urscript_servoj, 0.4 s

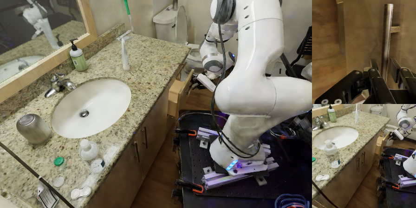R joints -87 51 -1 -110 84 149 -55, 576 71 -194, 20 50 -84, 32 78 54, 26. Camera -356 276 608, 68 4 -73, 6 -100 0
servoj([-1.5221, 0.8934, -0.0232, -1.9224, 1.4584, 2.6092, -0.9633])
rq_move(179)

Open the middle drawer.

servoj([-1.5161, 0.9386, -0.0157, -1.8731, 1.4718, 2.6248, -0.9601])
rq_move(178)
